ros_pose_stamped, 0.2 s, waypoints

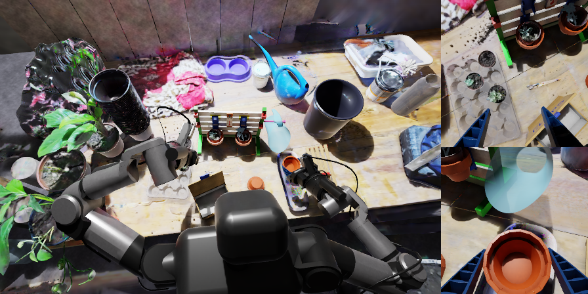R 355 -304 81, 75 30 -59, 36 -93 -2, 78. L 374 135 268, 43 -18 -88, -40 -92 -1, 60. Camera 19 30 1137, 39 -2 -92, -9 -100 -2
right_pose: {position: {x: 0.3552, y: -0.3044, z: 0.0812}, orientation: {x: -0.878, y: -0.158, z: -0.442, w: 0.093}}
right_gripper: {position: 0.0775}
left_pose: {position: {x: 0.3736, y: 0.1347, z: 0.2684}, orientation: {x: 0.950, y: -0.197, z: 0.238, w: 0.046}}
left_gripper: {position: 0.0599}

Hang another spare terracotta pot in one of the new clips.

right_pose: {position: {x: 0.3619, y: -0.2672, z: 0.1049}, orientation: {x: -0.891, y: -0.151, z: -0.410, w: 0.121}}
right_gripper: {position: 0.0366}
left_pose: {position: {x: 0.3736, y: 0.1347, z: 0.2684}, orientation: {x: 0.950, y: -0.198, z: 0.238, w: 0.047}}
left_gripper: {position: 0.0600}
